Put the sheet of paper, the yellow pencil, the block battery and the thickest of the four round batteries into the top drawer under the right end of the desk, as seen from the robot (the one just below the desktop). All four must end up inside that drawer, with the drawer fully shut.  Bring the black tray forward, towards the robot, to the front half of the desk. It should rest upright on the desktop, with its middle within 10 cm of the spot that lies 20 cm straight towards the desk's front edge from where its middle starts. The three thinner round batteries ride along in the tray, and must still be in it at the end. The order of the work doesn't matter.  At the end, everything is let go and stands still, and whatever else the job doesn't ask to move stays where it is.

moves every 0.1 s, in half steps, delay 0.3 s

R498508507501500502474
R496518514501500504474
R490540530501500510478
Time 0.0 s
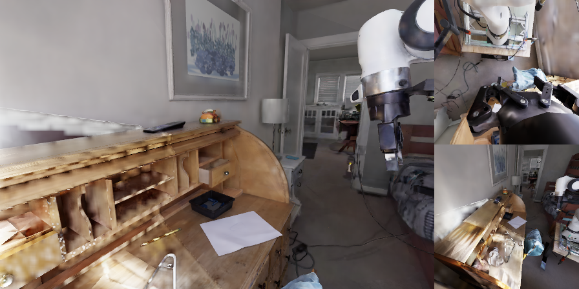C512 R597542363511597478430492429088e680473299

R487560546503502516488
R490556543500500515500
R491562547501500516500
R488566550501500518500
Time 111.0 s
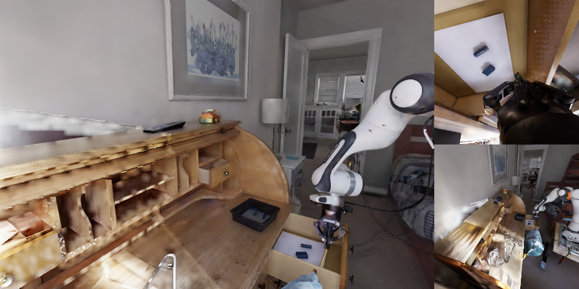C512 R609653442480594471572494431007e640499392

R472534525506502506493
R477546515504500505493
R480554508
R483556505
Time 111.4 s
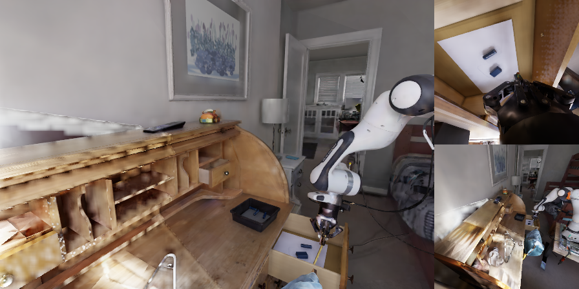C512 R607654447478594476570498428007e640500393

R482556503
R482552503
R482540501
R482536501
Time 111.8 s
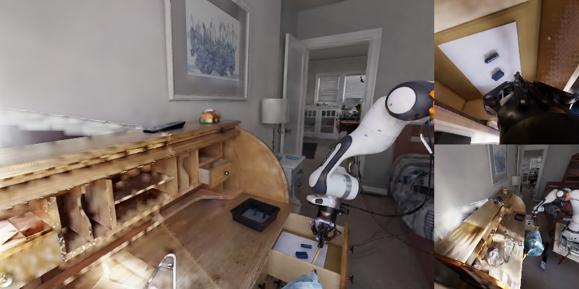C512 R606660448477594476569498428007e640504396

R481534500
R481534500
R481534500
R481534500
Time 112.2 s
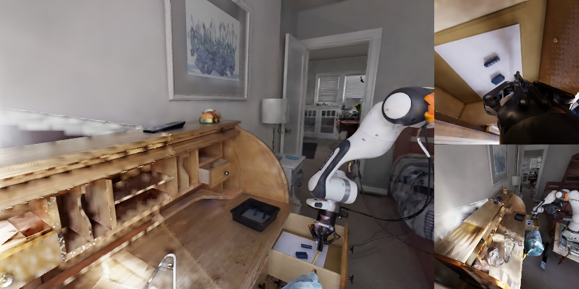C512 R606664449477594476569498428007e640508398

R483530499
R483524499
R483520499
R483516499
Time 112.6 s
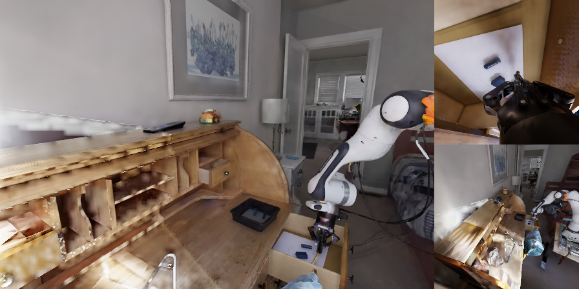C512 R606666449477594476569498428007e640509399

R485514498
R487512500
R491510499
R496506499
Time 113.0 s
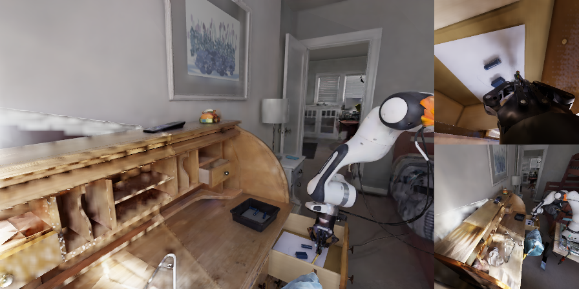C512 R605667449477594476570499429007e640511399

hold
hold
hold
hold
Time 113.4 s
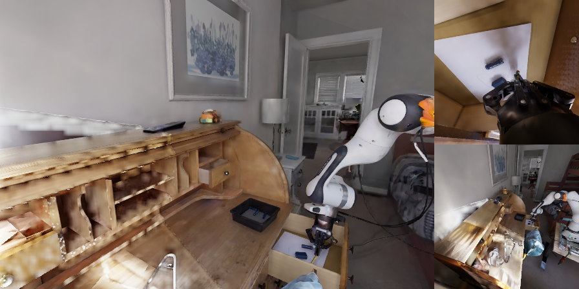C512 R604669449476594476570500429007e640512400

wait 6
R500496500500500500523
R500496500500500500523
R500496500500500500522
R502496499500500500512
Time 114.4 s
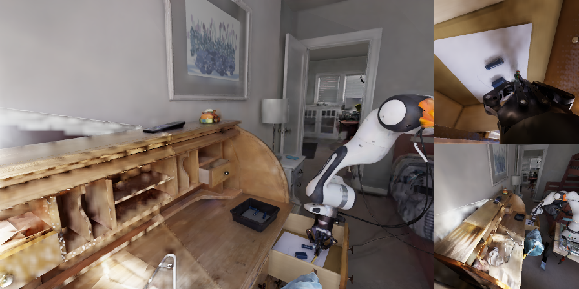C512 R604669449476594476570500429008e640512400

hold
hold
hold
hold
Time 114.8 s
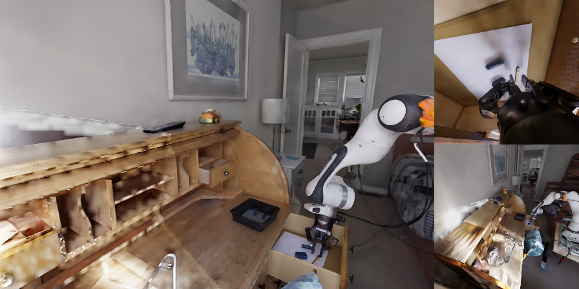C512 R604669449476594476570500429030e640512400

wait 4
R501492496498504499500
R500484494498506499500
R501458489494518495500
R502436485494528494500
R502406480491540490500
R503386476488548487500
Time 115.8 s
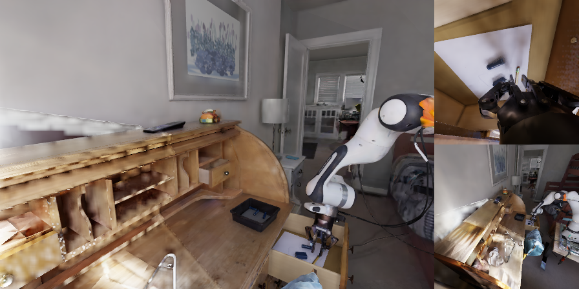C512 R604666450475594477567500426030e640509398

R506374471485552486500
R506368467486554483500
R512376457486554481500
R516386449486556481500
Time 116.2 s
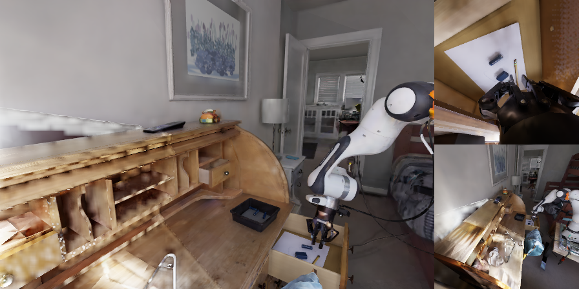C512 R603654449473594479552496415030e640501393

R528410429486554481470
R539432415486552483470
R537456422489542485474
R542472418489538485484
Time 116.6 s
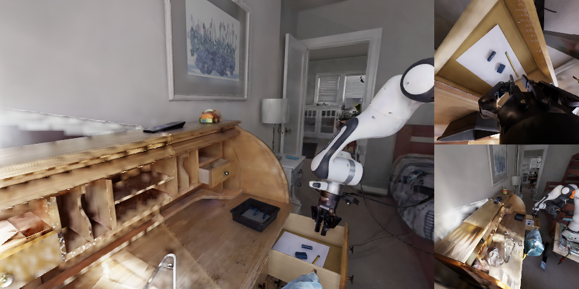C512 R604636444475595481526488404022e640487382

R544482418491536484493
R547488414493538483500
R548488412493538485500
R548486412495538485500
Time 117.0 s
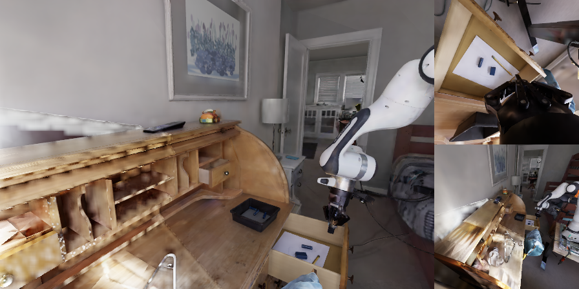C512 R610632433476595479510481402000e641480374

R550484411495538485500
R535484437496530487500
R533494438496532487500
R533504438496536487500
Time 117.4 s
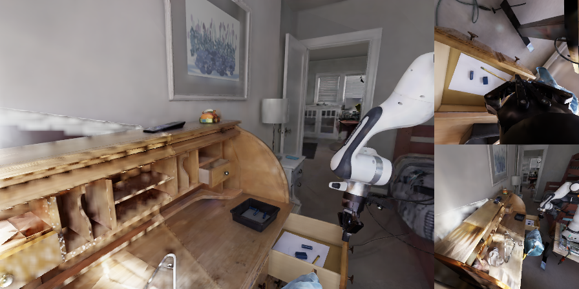C512 R617632420479595479492477403000e642476367

R529508445498532488500
R523534458498532488500
R512556471498532488500
R506554486499526490500
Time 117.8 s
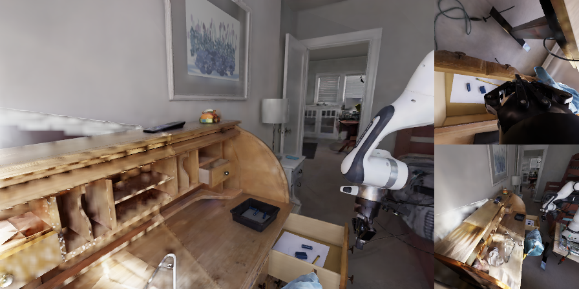C512 R622633411480596479477474406000e643473363

R499574496497524490500
R495590504497524490500
R492592509498522492500
R491602511498520492500
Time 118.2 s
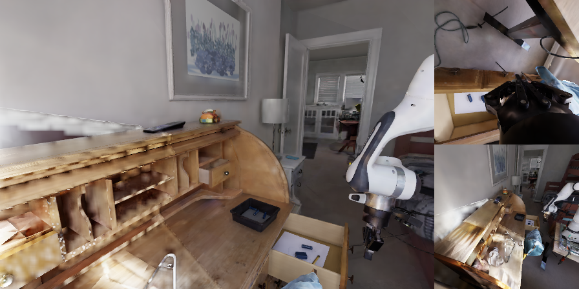C512 R624639406481596481465475410000e642475366

R492610515496520495500
R493604519497518497500
R485590526499516498500
R476574532501514502500
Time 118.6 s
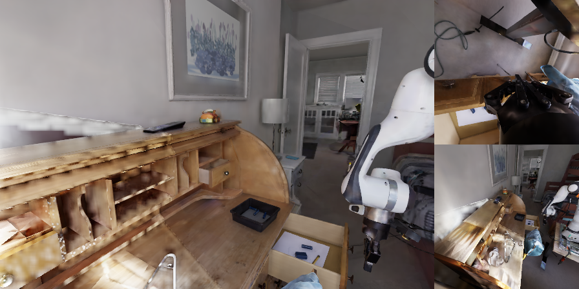C512 R624650404482597482454475414000e639482375

R462552539503510503500
R455534543504506507500
R442522551505504509500
R432516557502504512500
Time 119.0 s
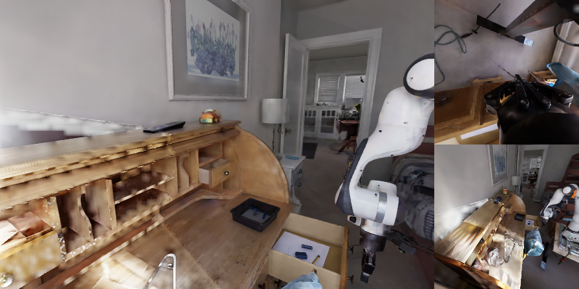C512 R621660406481597482448475418000e639490385

R419514564501506516500
R403514574496508522500
R405514571496508520500
R401514574494510523500
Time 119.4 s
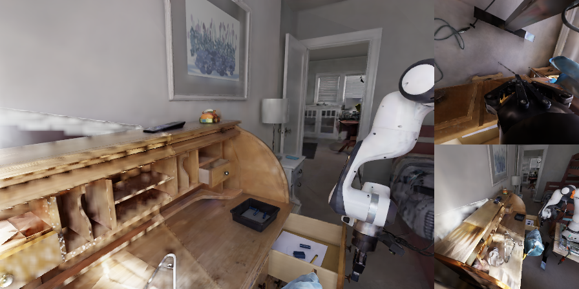C512 R614661411476596483449473418000e639493387

R399514573492512521500
R406514569492512521500
R402514570492512521500
R400514570492512521500
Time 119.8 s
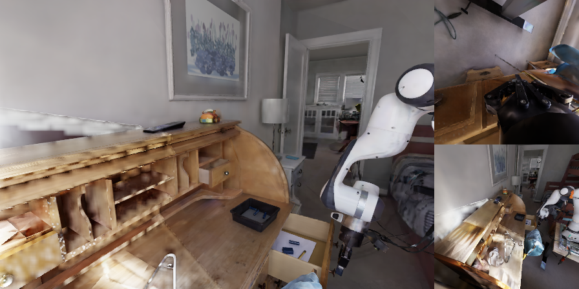C512 R604661417468593482450467419000e639496390

R407514566491512519500
R404514569492512521500
R400514570490512522500
R409514566491512519500
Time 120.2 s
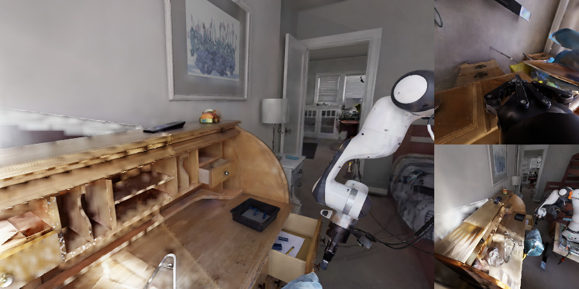C512 R591661425458589480452460422000e639500393

R406516569492514523500
R405516567495514525500
R421516558494514521500
R427516554496512522500
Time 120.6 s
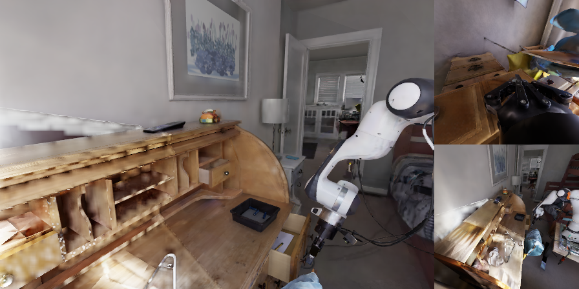C512 R582661431451585480453455424000e639505396

R435516547498512520500
R438514544500512519500
R445514540501510516500
R453514537502508514500
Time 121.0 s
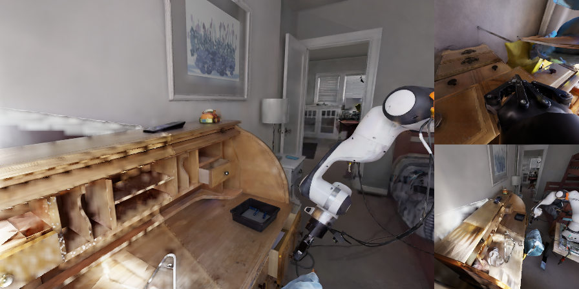C512 R572661438441579482453449428000e640510399

R458514534501506510500
R463514530500504508500
R465514530500504506500
R466514527
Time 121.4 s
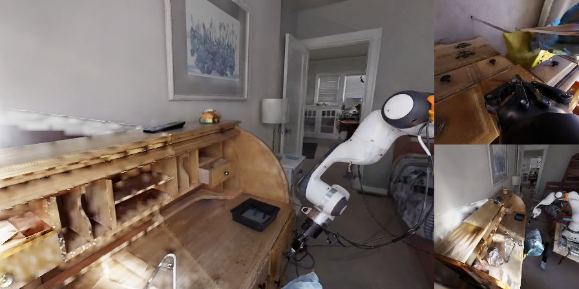C512 R568661440437576484454447429000e641513401

R466514527
R470512524
R473512521
R476512518
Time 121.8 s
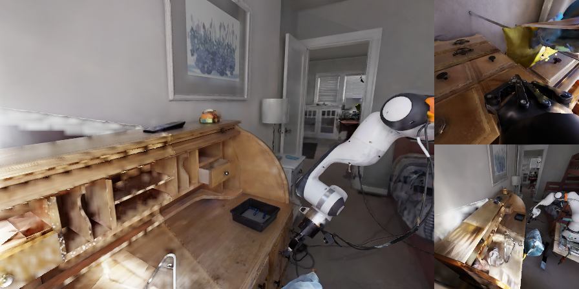C512 R565661443435575485455447429000e641515401

R479512515
R481512512
R481512512
R482512510
